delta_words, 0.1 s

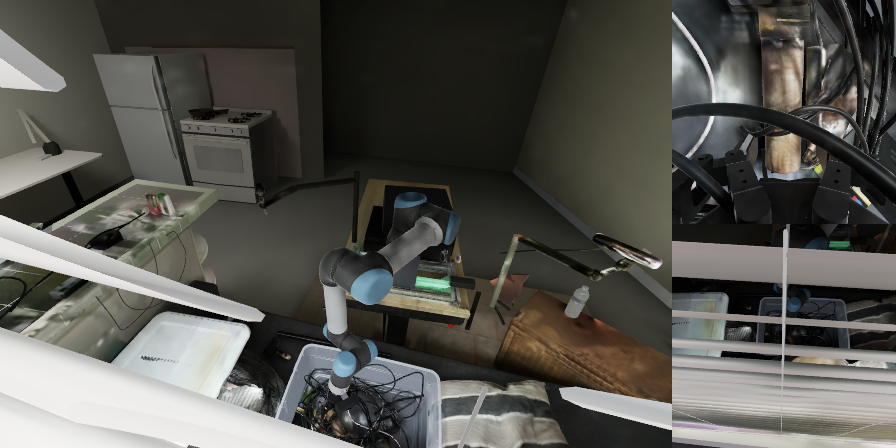R -18 1265 663, -18 98 -6, -83 -18 -52, 53. Camera 990, 0 53 85, 100 0 0

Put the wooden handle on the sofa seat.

R left 2 down 23 away 1 tipaway 0 open 1
